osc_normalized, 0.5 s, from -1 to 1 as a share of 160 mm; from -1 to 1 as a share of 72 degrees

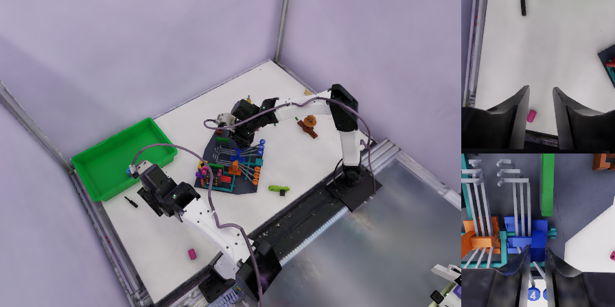R 369 -29 84, 39 33 -86, 66 -75 2, 16. L 273 364 211, 64 14 -75, 21 -98 0, 33. Camera -167 411 1055, 45 -33 -83, -60 -80 0

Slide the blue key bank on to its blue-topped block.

[-0.011, 0.024, 0.003, -0.006, -0.004, 0.004, 0.27, 0.000, 0.000, 0.000, 0.000, 0.000, 0.000, 0.26]
